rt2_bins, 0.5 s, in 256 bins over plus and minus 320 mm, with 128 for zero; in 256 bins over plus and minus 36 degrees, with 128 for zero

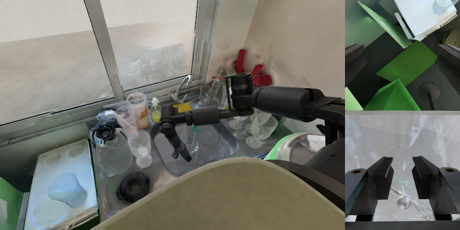R 459 -339 -68, 4 -34 -94, 99 10 0, 24. L 458 426 410, 28 -1 -96, -64 -75 -18, 78. Base. Head -32 46. Camera 107 -31 730, 59 -37 -72, -52 -85 1

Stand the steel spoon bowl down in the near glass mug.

0 128 128 127 129 128 129 168 128 128 128 128 128 128 0 128 128 128 128 128
